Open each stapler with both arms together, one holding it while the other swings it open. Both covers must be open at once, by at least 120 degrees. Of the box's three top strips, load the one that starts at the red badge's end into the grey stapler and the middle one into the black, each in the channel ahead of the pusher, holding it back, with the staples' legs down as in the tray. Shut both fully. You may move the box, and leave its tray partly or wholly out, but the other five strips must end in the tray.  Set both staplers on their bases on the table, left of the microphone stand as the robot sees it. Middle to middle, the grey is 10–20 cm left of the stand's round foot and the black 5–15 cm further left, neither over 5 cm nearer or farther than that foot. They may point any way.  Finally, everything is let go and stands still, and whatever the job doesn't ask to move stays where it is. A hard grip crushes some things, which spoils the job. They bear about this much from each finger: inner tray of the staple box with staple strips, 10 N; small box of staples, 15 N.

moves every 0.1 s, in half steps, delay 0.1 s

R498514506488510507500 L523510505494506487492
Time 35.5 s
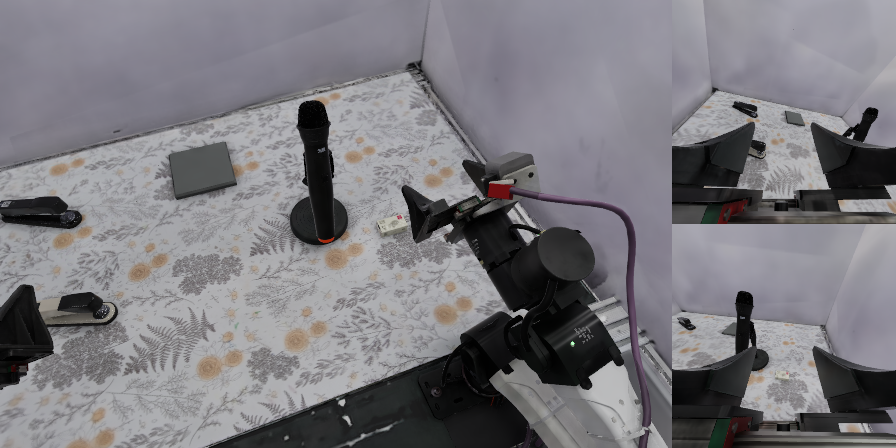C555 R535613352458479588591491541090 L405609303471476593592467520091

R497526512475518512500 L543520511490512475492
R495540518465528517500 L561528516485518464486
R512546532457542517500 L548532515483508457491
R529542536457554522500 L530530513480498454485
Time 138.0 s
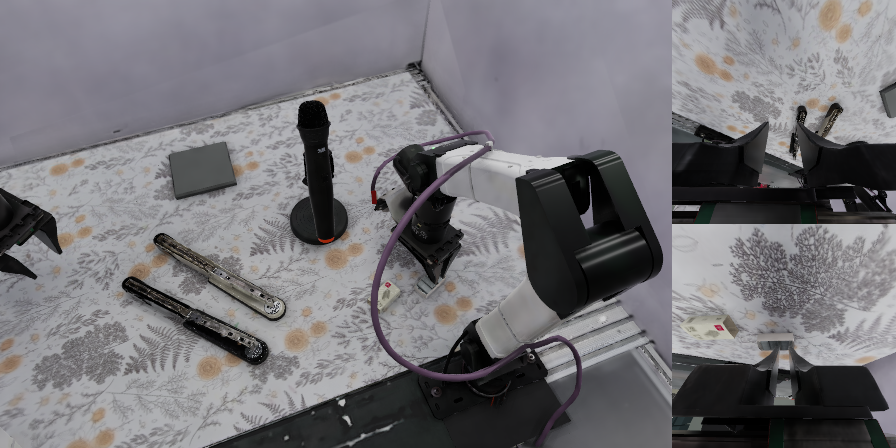C555 R545676346500600499576501565014 L386647339485599506542501591046

R503508502
R502506501
R502504501
R502504501
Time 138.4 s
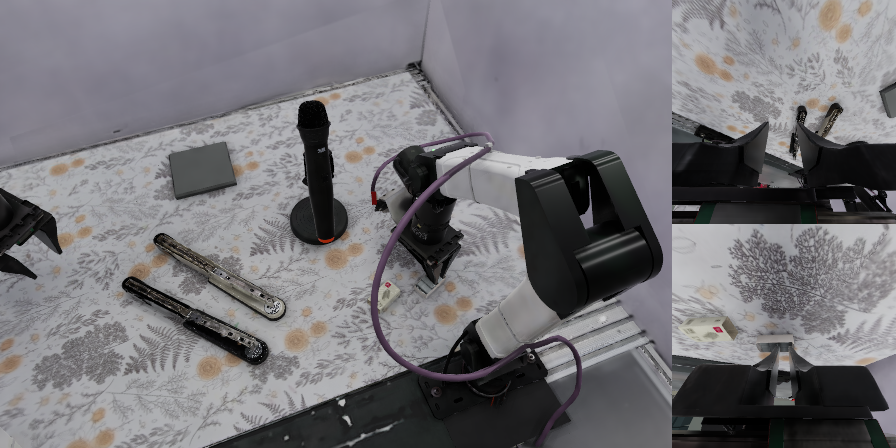C555 R545677347500600500576501565014 L386647339485599506542501591046

R503504499
R503504499
hold
hold
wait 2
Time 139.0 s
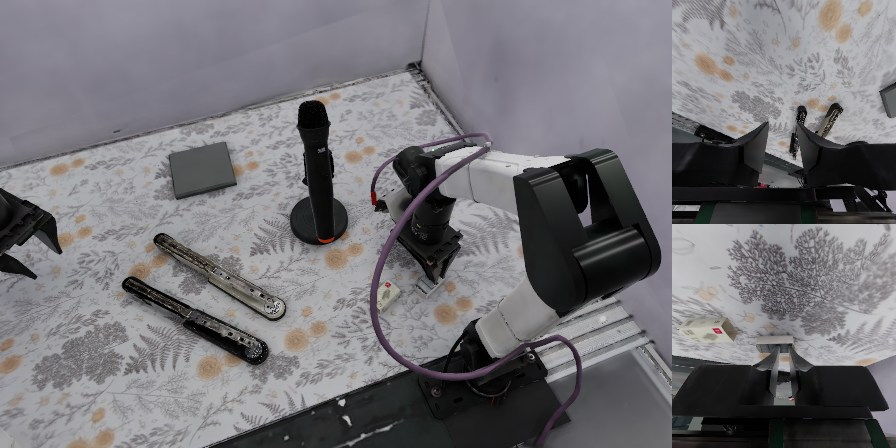C555 R545677347500600499576501565014 L386647339485599506542501591046

hold
hold
R500500500499498502495
R500500500499498502495
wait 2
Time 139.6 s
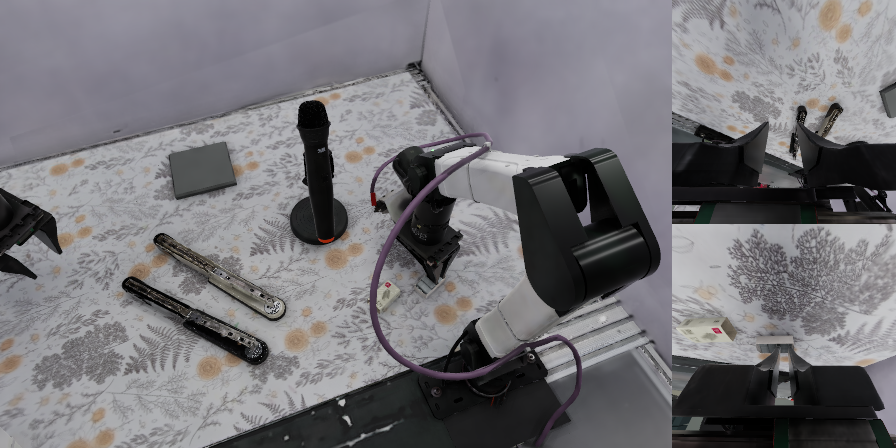C555 R545677347500600499575501566012 L386647339485599506542501591046

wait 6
R500488500
R500478500
R500466500
R498456503
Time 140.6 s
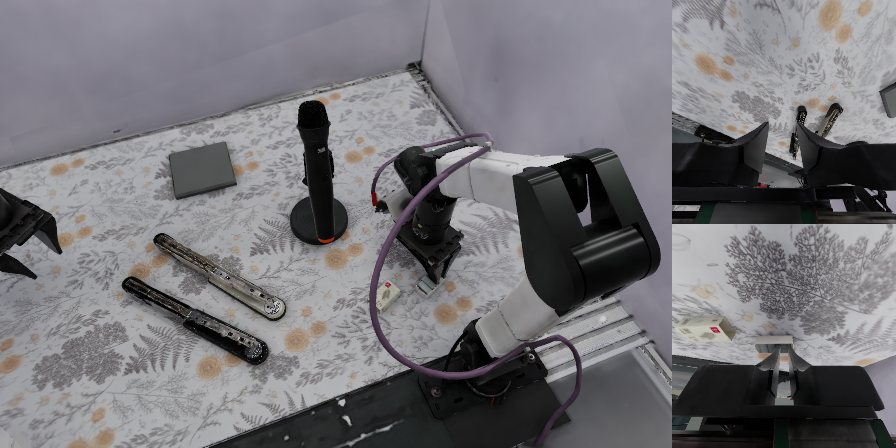C555 R546677346500600498576501565012 L386647339485599506542501591046

R489434502505498503500
R482418498510496507500
R462422477517490514500
R443436455522484522500
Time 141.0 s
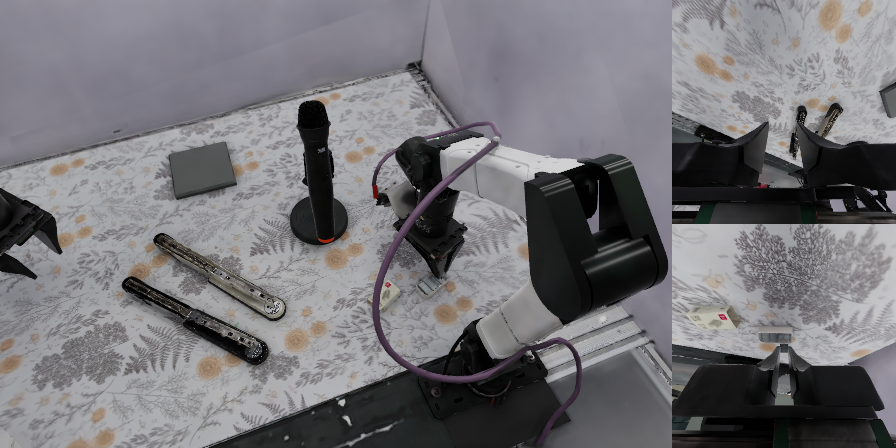C555 R545671346500600500575501566012 L386647339485599506542501591046

R440456449519484522500
R439472436515486524500
R439482433513488523500
R443486438512488522500
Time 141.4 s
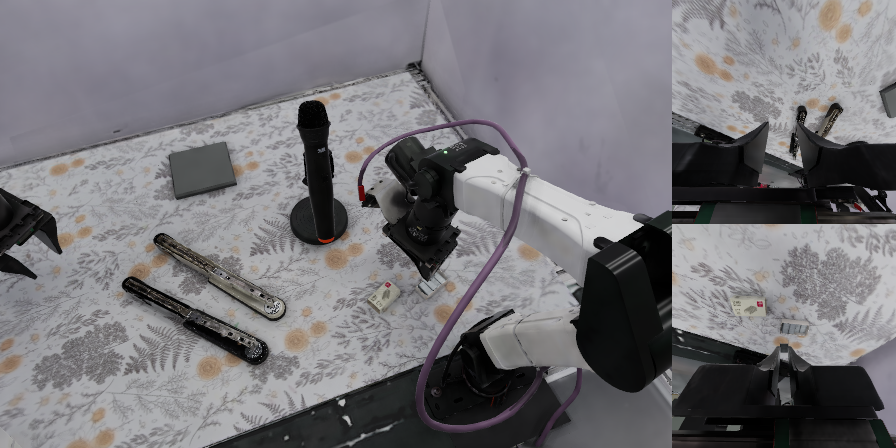C555 R536663338488599511566499576012 L386647339485599506542501591046

R432482448516488527500
R422482458519490529500
R427486469518492527500
R418488482509496515500
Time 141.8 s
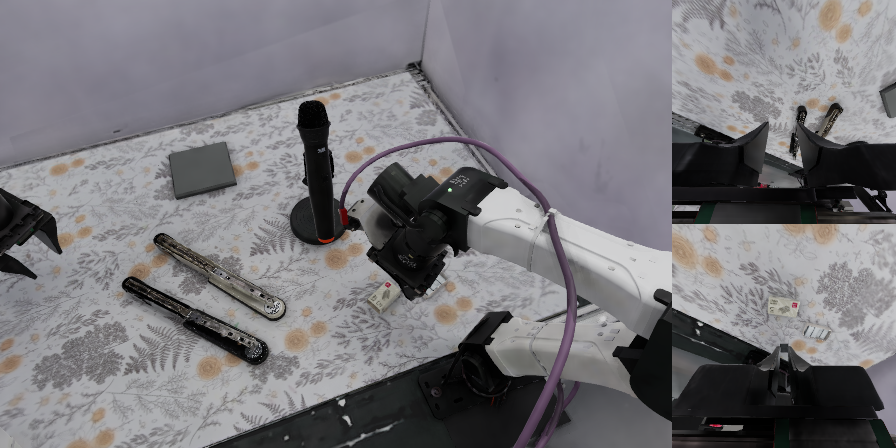C555 R527661329475596515554501584012 L386647339485599506542501591046

R412490499502504504500
R408490509499506494500
R393486521499506494500
R390480528502506497500
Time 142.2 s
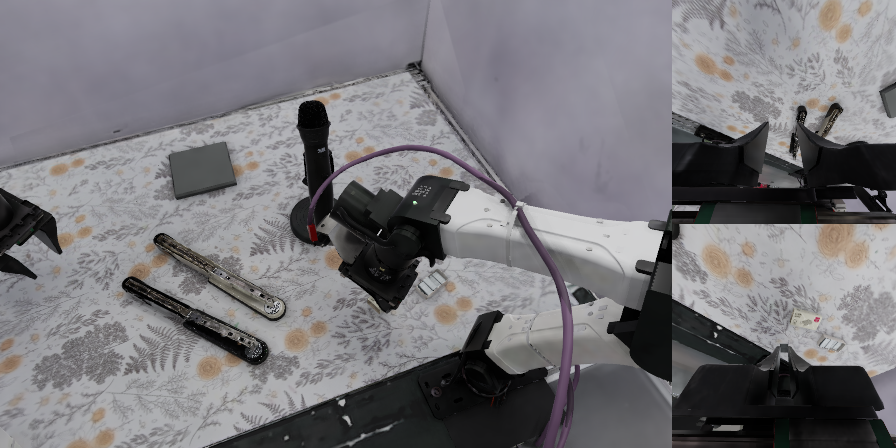C555 R517663327481598509552502585012 L386647339485599506542501591046

R387474533503506499500
R410478527504504501500
R415484523501504498500
R416484519501502496500
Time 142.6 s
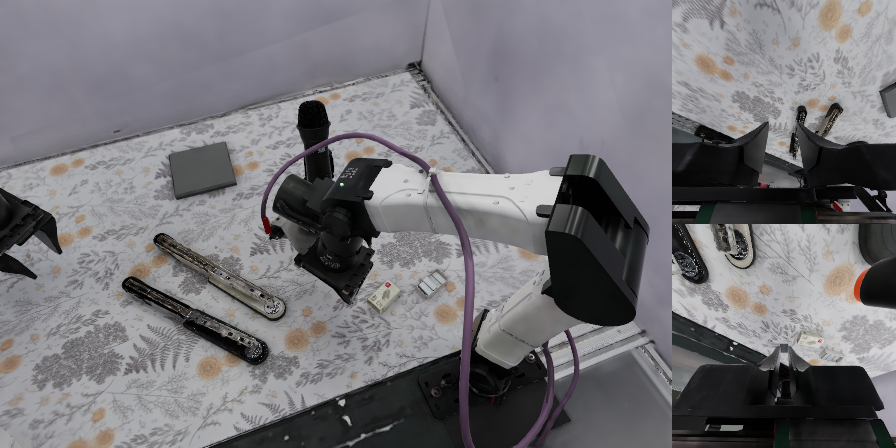C555 R504663331485599507552502585012 L386647339485599506542501591046

R400484520498502492500
R421486515500502493500
R428488510498502492500
R430486509496500488500
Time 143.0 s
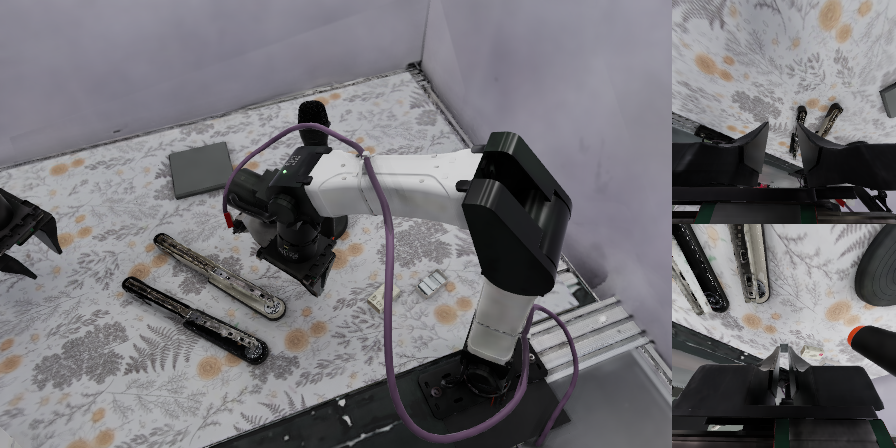C555 R491663334490599504552502586012 L386647339485599506542501591046

R413484512494500487500
R426488506496500488500
R443492499494500487500
R457490493493500486500
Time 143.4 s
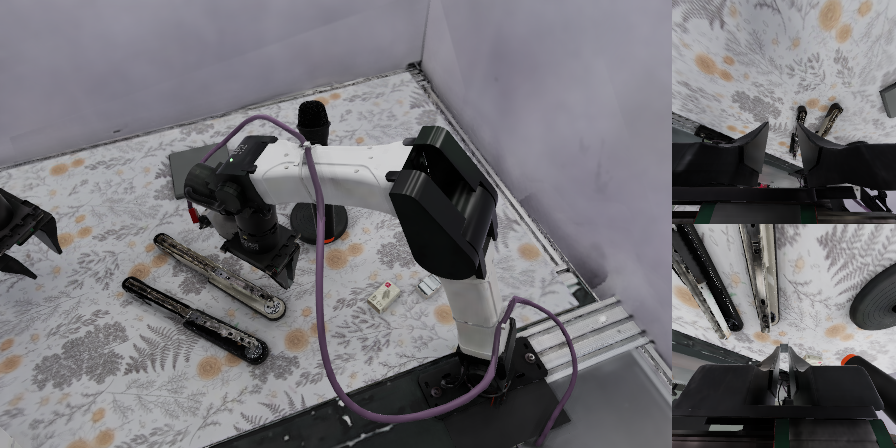C555 R478664337496600501550501586012 L386647339485599506542501591046

R453488495493500486500
R458494494493500486500
R474492488494502487500
R484492485493502488500
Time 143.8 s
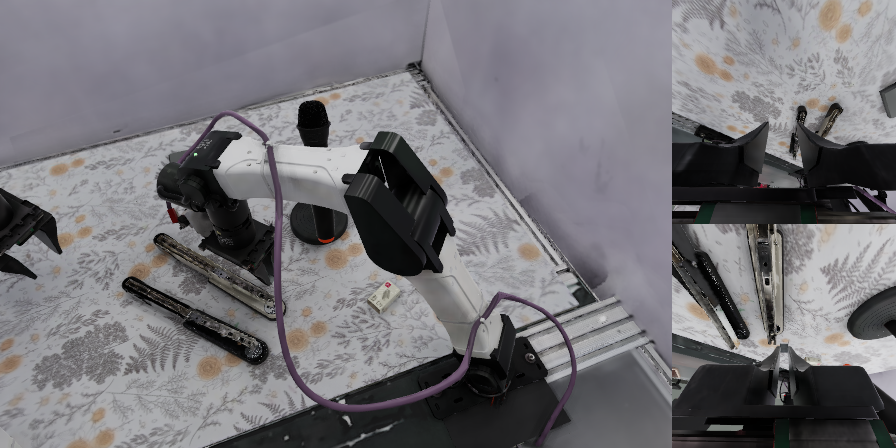C555 R471665340502600498549501587012 L386647339485599506542501591046

R487490484495502489500
R483492486495502489500
R481496485495502489500
R485498483493502488500
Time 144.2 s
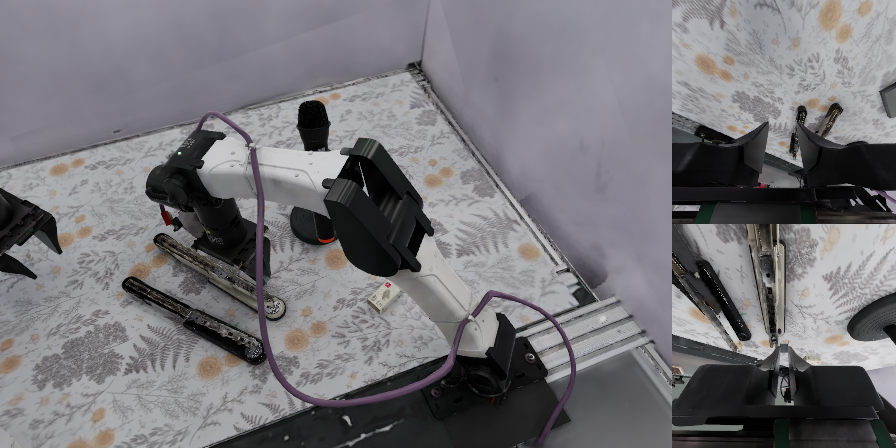C555 R469666340507600496549500587012 L386647339485599506542501591046

R486498481493502488500
R489494481494502491500
R493490481496502495500
R497486479
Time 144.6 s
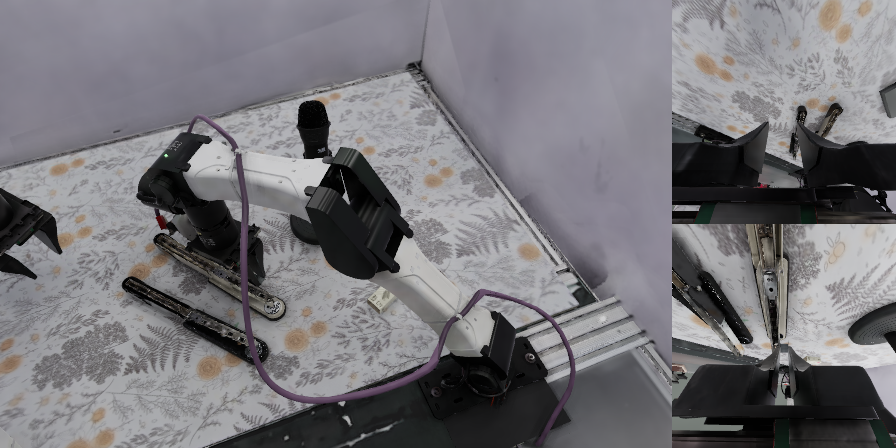C555 R467668340512599493549500587012 L386647339485599506542501591046

R496484481
R494484484
R494484484
R493486486
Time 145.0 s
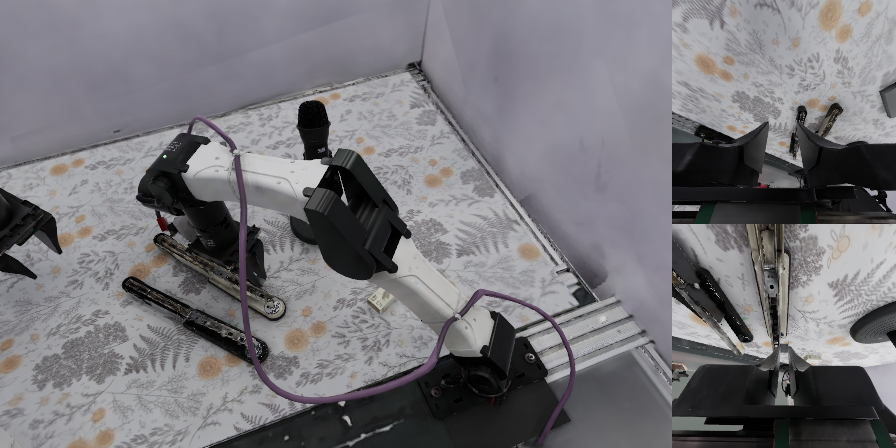C555 R467667339512599493550500587012 L386647339485599506542501591046

R497492491
R498494496
R499496502
R499496504
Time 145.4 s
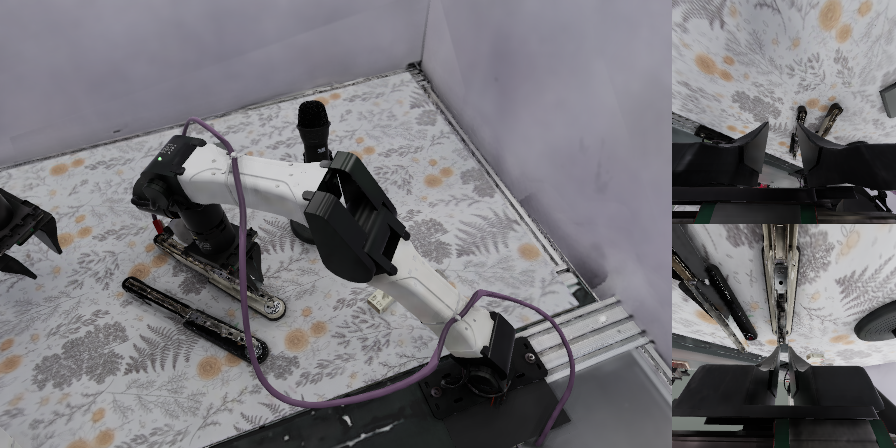C555 R467666338513599492550500587012 L386647339485599506542501591046

R499496504
R501498503
hold
R498504499500502500500
R497508493500506500500
R497506493
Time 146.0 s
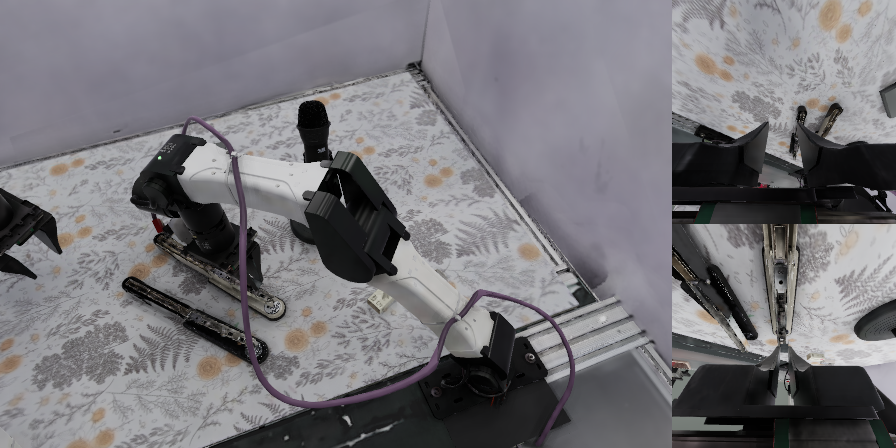C555 R466666338512599492551500586012 L386647339485599506542501591046

R498506496
R498506496
R498506496
R499506497
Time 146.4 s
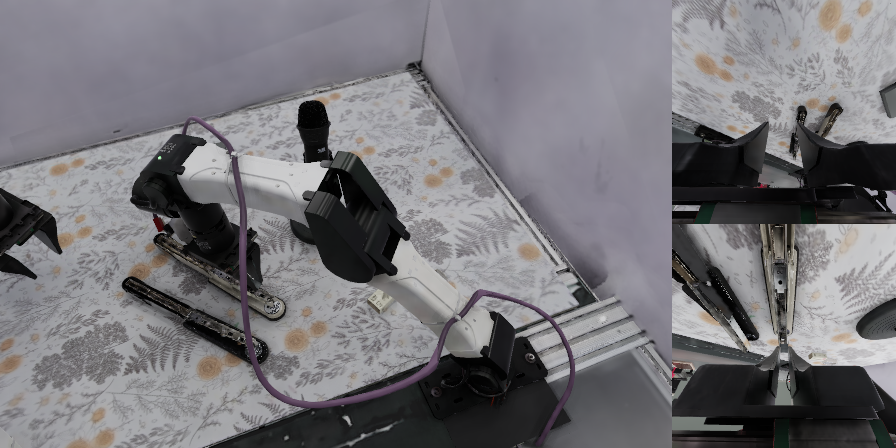C555 R466666337512599492552500585012 L386647339485599506542501591046

R499506497
R499506497
R499506497
R501504498
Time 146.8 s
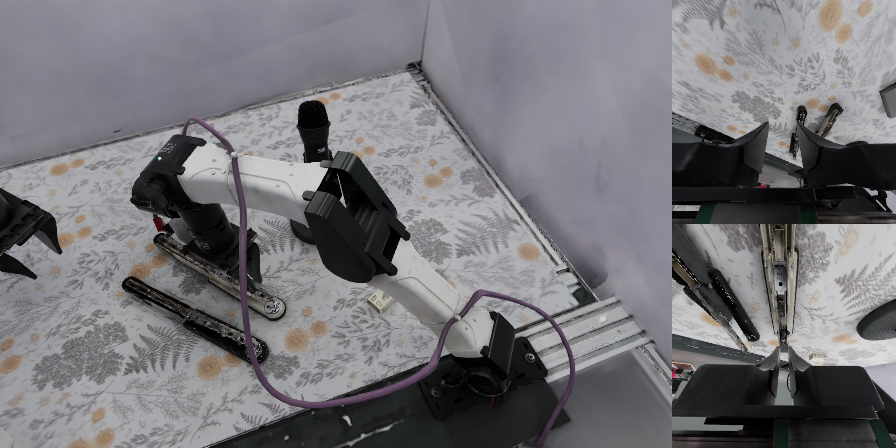C555 R466667337512599492553500585012 L386647339485599506542501591046

hold
hold
hold
hold
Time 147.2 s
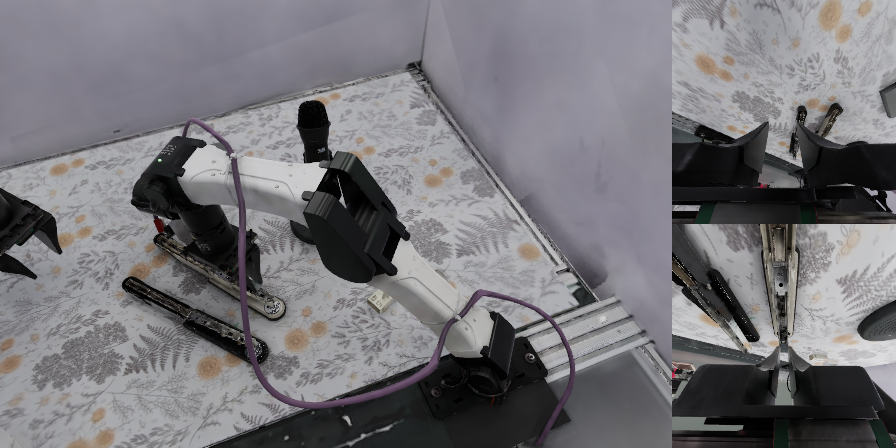C555 R466667337512599492553500585012 L386647339485599506542501591046

hold
R499502497
R498506496
R498506496
R498504499
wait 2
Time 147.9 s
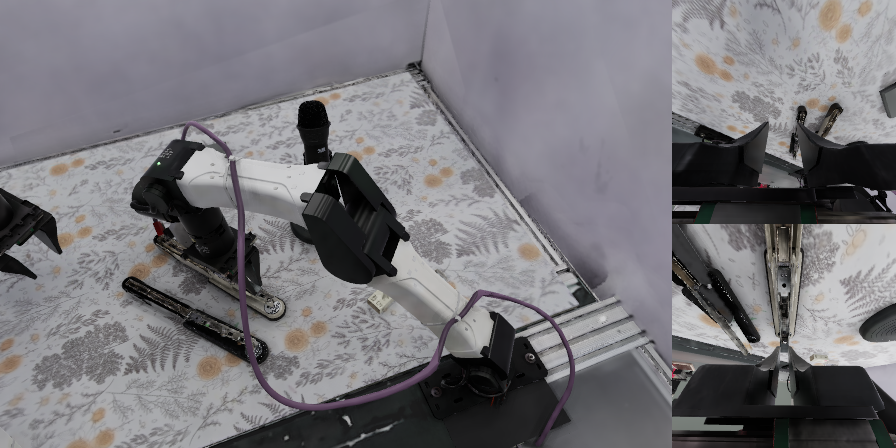C555 R466668337512599492552500585012 L386647339485599506542501591046

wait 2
R500502500
R500506500
R500510500
R499510502
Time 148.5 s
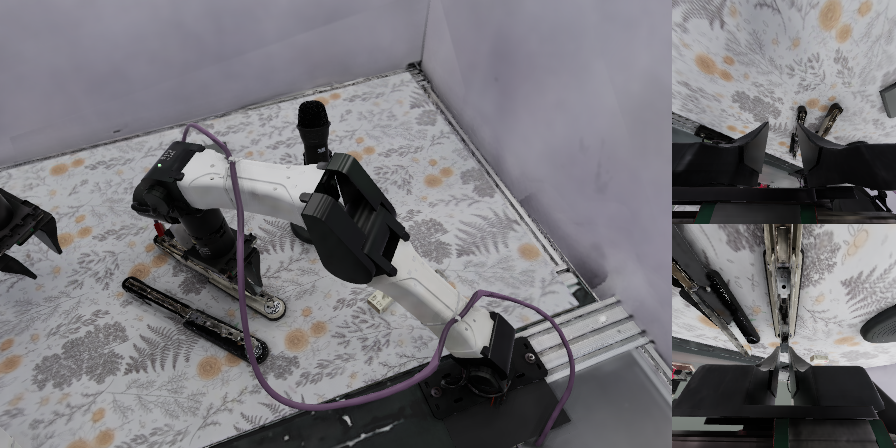C555 R466669336513599492552500585012 L386647339485599506542501591046

R497506501
R496502502
hold
hold
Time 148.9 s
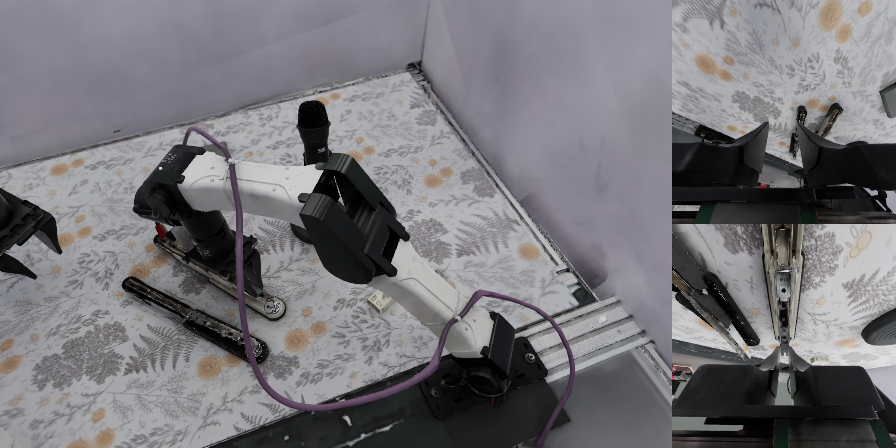C555 R466670336513599492552500585012 L386647339485599506542501591046

hold
R499498502500500500507
R499500502500500500507
R499500502500500500506
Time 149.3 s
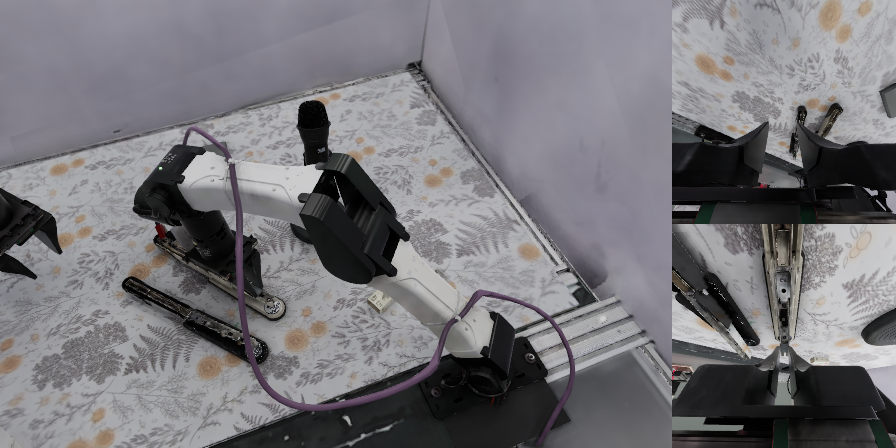C555 R466670336513599492552500585017 L386647339485599506542501591046

hold
hold
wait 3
R499490502
R499484502
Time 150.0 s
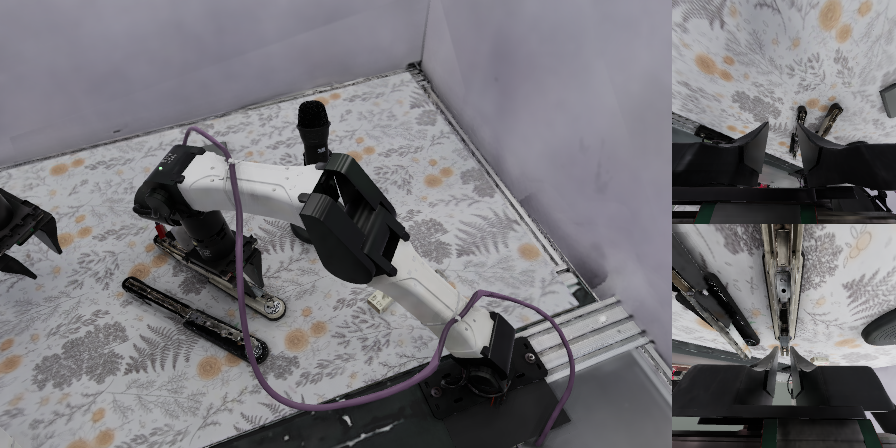C555 R466670337512599492552500585017 L386647339485599506542501591046

R500476500
R504476498
R508486496
R509494497
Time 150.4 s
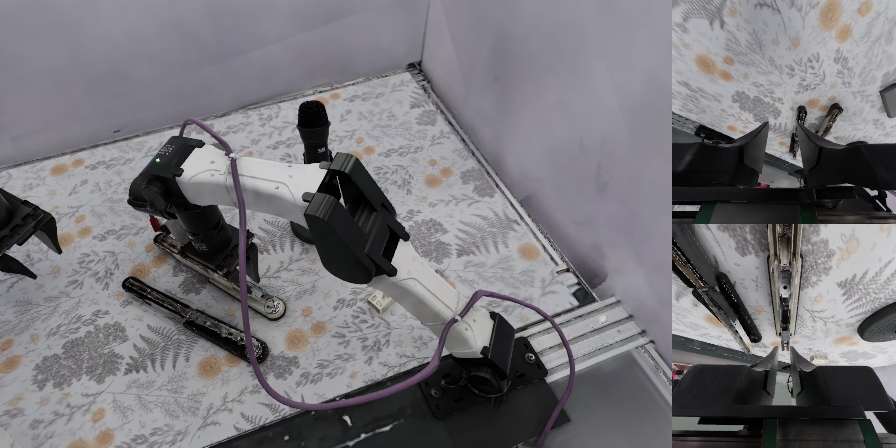C555 R464665337510599493552501585017 L386647339485599506542501591046

R509502497
R508504498
R507504497
R506506499
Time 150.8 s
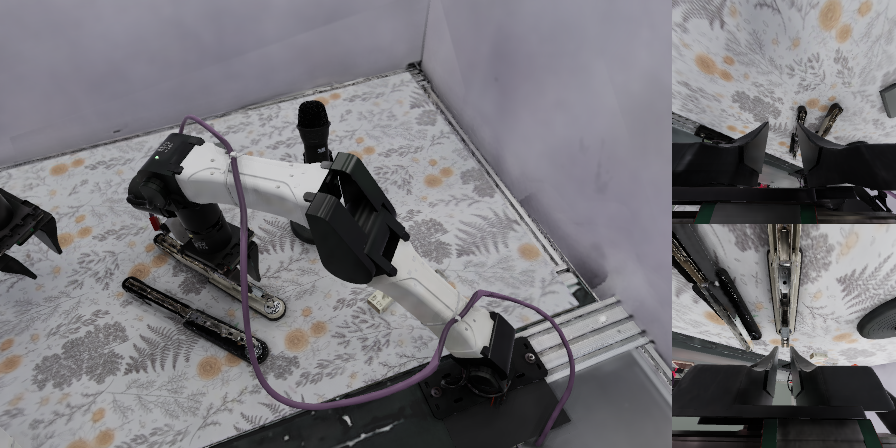C555 R465665337511599492552501585017 L386647339485599506542501591046

R504506498
R503506499
R503506499
R502504501
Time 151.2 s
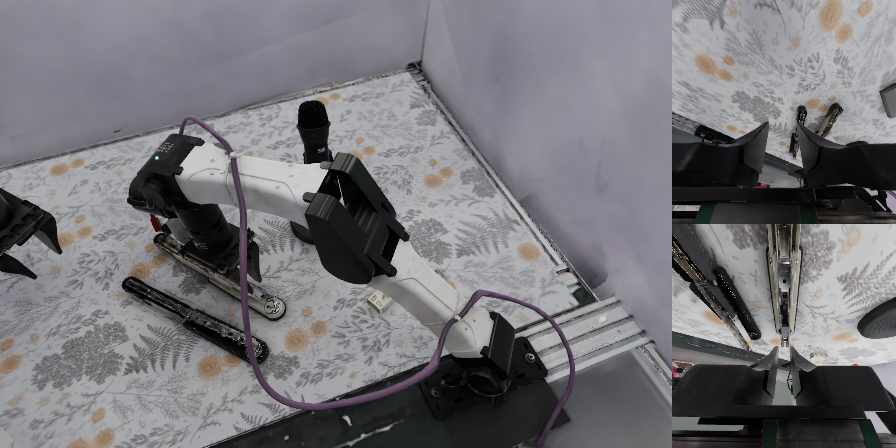C555 R466666337512599492552500585017 L386647339485599506542501591046

hold
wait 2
R506476499
R511454498502500501500
R538454494506500509500
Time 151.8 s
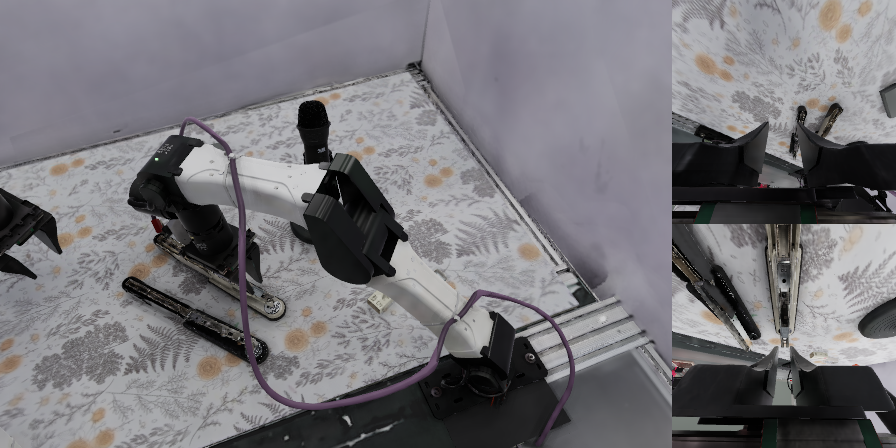C555 R466664336513599492553500585017 L386647339485599506542501591046

R567464489511502517500
R588470486516502523500
R550464500518502531500
R533472512521502538500
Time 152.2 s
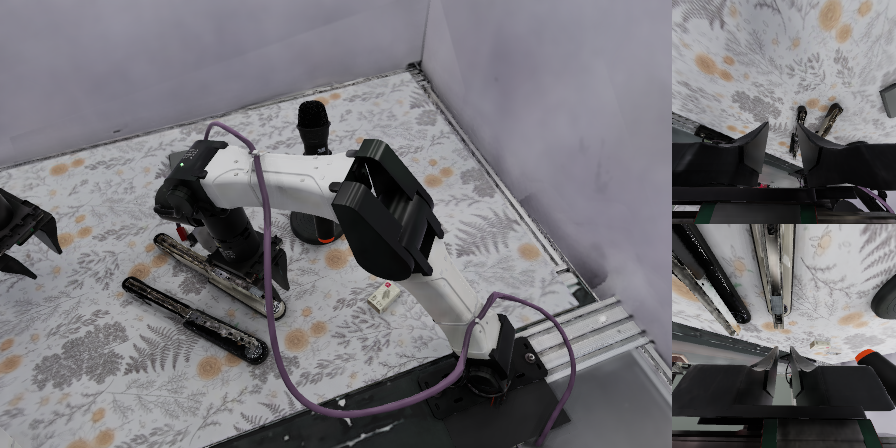C555 R481661331512599492553500585017 L386647339485599506542501591046

R539490516521504533500
R568506509522504529500
R554496512521502526500
R549488516522502532500
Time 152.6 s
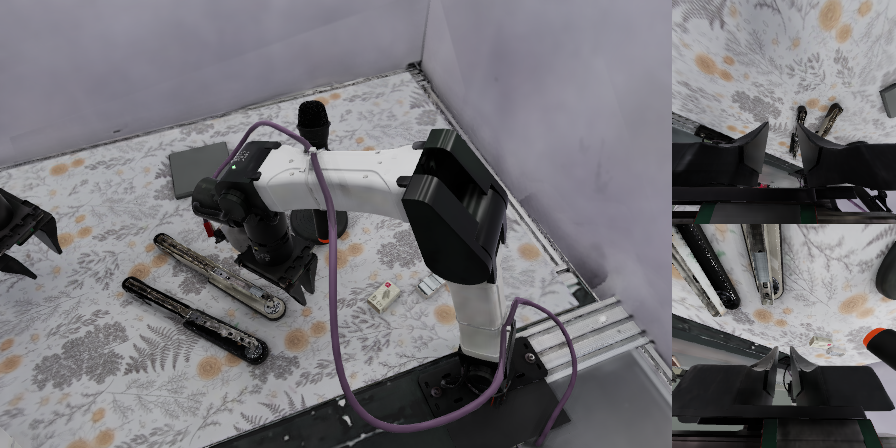C555 R491661329503600497554501584017 L386647339485599506542501591046

R549490516524502533500
R572500511525502528500
R559496512522500524500
R555494515524500525500
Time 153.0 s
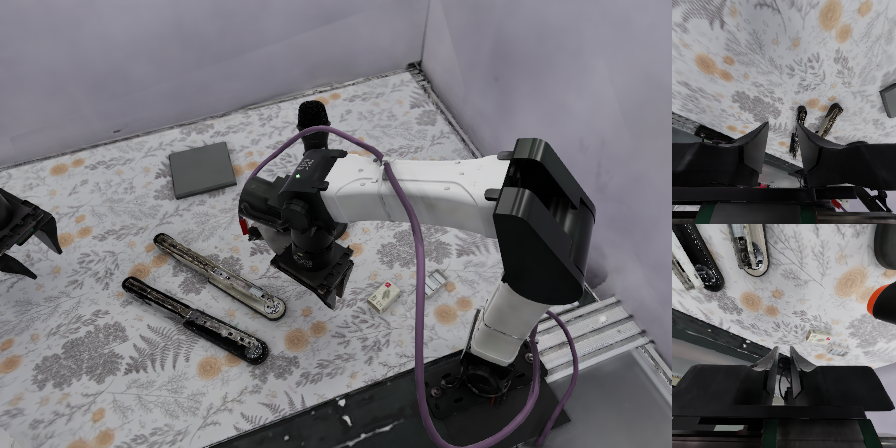C555 R502660327491600503556502583017 L386647339485599506542501591046

R557498516524500525500
R577506510522502524500
R559500512520500520500
R559500520520500520500
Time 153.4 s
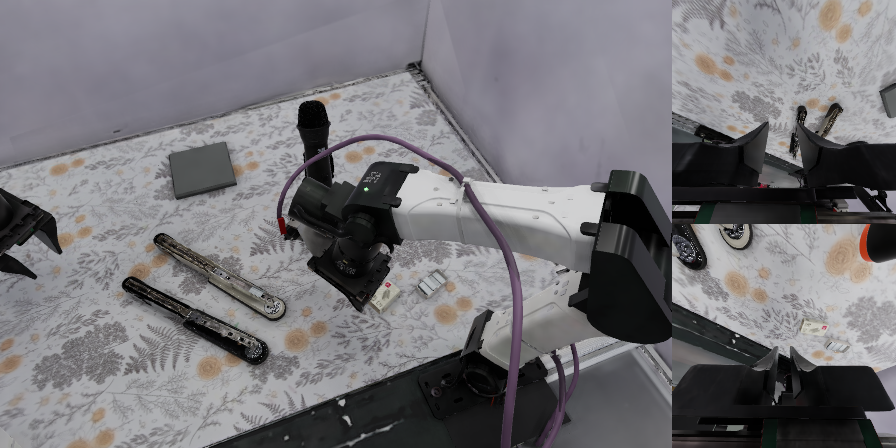C555 R513659326481598510557503582017 L386647339485599506542501591046

R562508522520500520500
R571516520517502518500
R571516530506508506516
R565518540491512492516
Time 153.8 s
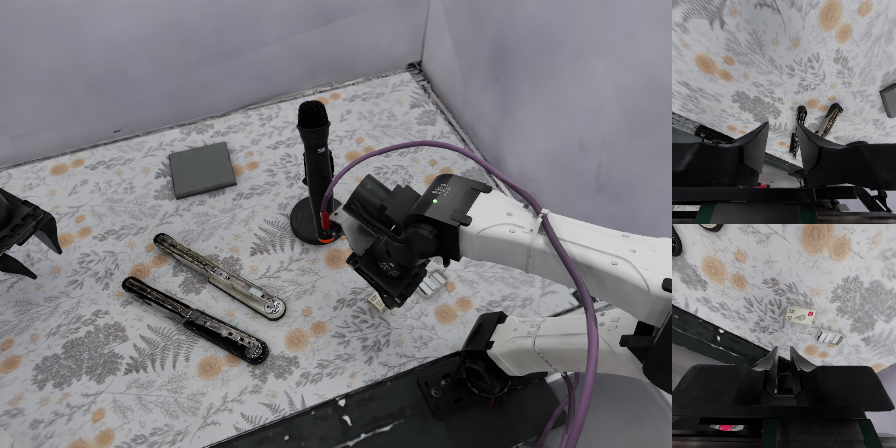C555 R524659329473594519562502579022 L386647339485599506542501591046

R549522535486508486512
R550528537479508481500
R545518549479510484500
R532506550488508492500
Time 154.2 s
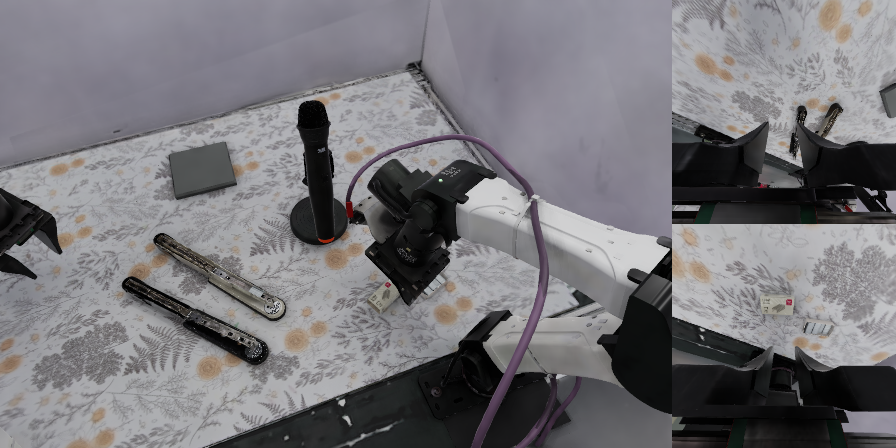C555 R533664334486599508570504571033 L386647339485599506542501591046

R534510554488510490500
R534512546488508490500
R535512549487510487500
R534518544491508489500
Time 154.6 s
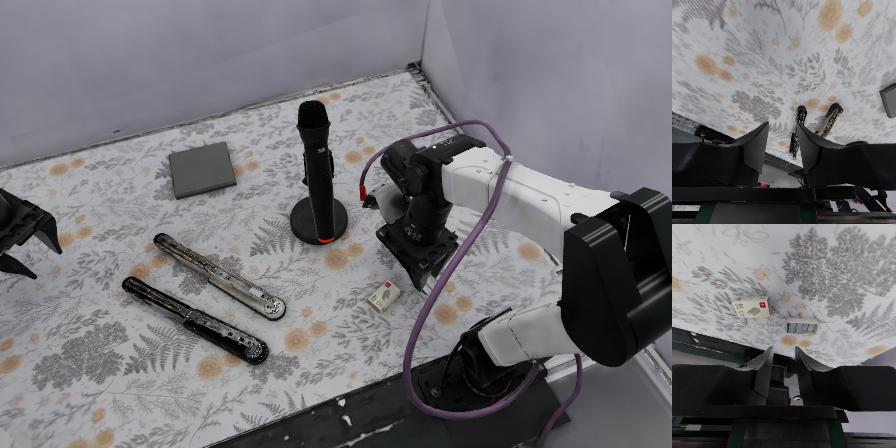C555 R539666341494600498577506563033 L386647339485599506542501591046

R526518534497502493500
R522518529
R518514527507498497500
R514514526508496498500
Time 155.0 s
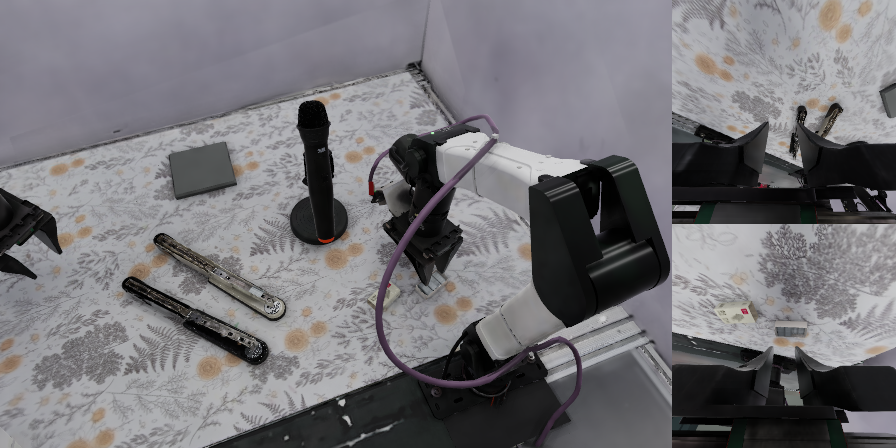C555 R542669343496600493579507561033 L386647339485599506542501591046

R513516523508496498500
R515520522507496497500
R516522520507496497500
R518524517505496496500
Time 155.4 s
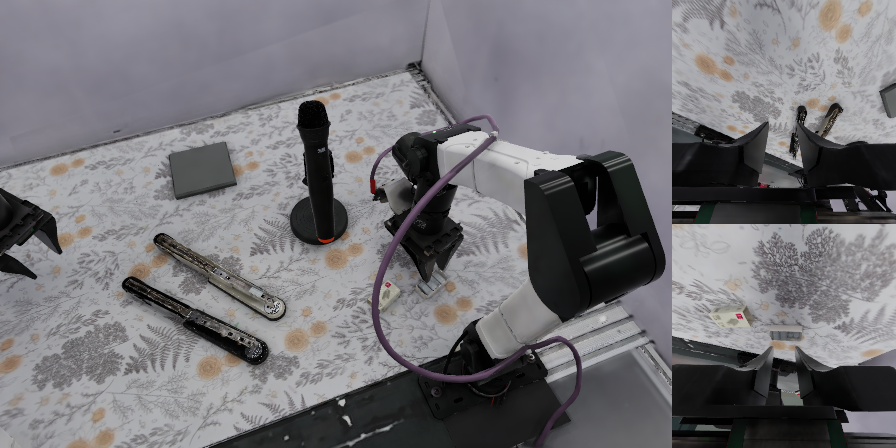C555 R542670345496600494579507561033 L386647339485599506542501591046

R517522514504498498500
R516518508
R514516504
R512514500
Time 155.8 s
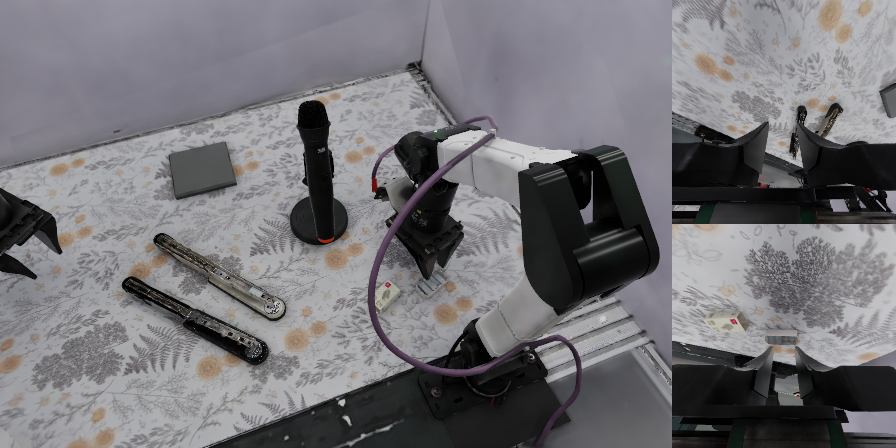C555 R543672347495600495579507561033 L386647339485599506542501591046

R510512499
R511512498
R510510499
R508506503
